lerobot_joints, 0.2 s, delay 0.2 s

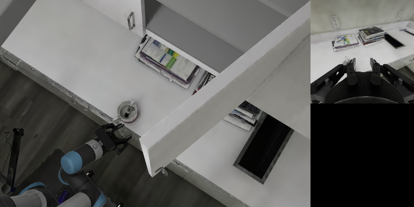R joints -186 -96 149 -198 -93 2, 458 76 267, 80 -13 -58, -16 -99 0, 46. Camera 360 -188 1927, 16 15 -98, 68 -73 0
{"j1.pos": -185.8, "j2.pos": -96.2, "j3.pos": 149.4, "j4.pos": -197.6, "j5.pos": -92.9, "j6.pos": 2.1, "grip.pos": 54}

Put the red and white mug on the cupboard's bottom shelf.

{"j1.pos": -179.0, "j2.pos": -68.9, "j3.pos": 149.4, "j4.pos": -222.7, "j5.pos": -95.0, "j6.pos": 4.1, "grip.pos": 42}
